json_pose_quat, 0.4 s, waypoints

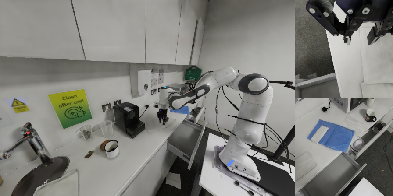R 533 207 115, 2 -2 -100, 96 -28 3, 40. Camera 220 784 605, 61 -71 -35, -76 -65 0
{"arm": {"position": [0.533, 0.207, 0.115], "rotation": [0.015, 0.799, 0.601, 0.004], "gripper": 0.040}}

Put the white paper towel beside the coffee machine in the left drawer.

{"arm": {"position": [0.574, 0.205, 0.091], "rotation": [0.000, 0.805, 0.594, -0.003], "gripper": 0.041}}
